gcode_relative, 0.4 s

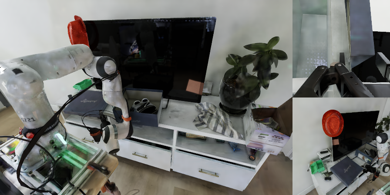R 376 104 213, 57 81 14, -12 -9 99, 54. Camera -174 -631 906, 71 42 -56, 48 -88 -5

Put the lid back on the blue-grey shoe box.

G91 G1 X0.4 Y-0.2 Z-0.5 A0.2 B-0.2 C0.0 S54.4
